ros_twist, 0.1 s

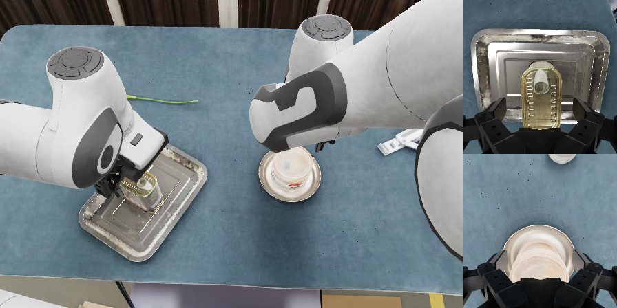R 454 -85 78, 0 -1 -100, -6 -100 1, 85. L 327 235 106, 1 0 -100, -91 41 -1, 85. Camera 3 -3 811, 49 6 -87, 12 -99 0

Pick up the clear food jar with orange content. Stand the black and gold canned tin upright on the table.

right_twist: {linear: {x: -0.007, y: -0.001, z: -0.035}, angular: {x: 0.00, y: 0.00, z: 0.00}}
right_gripper: {position: 0.085}
left_twist: {linear: {x: 0.002, y: 0.000, z: -0.037}, angular: {x: 0.00, y: 0.00, z: 0.00}}
left_gripper: {position: 0.085}
